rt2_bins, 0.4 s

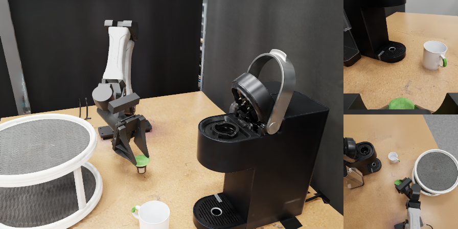R 301 -21 82, 86 38 -35, 40 -92 -3, 41. Camera 1026 -206 603, -83 32 -45, 35 93 1

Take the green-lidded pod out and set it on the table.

0 128 128 127 128 128 127 148
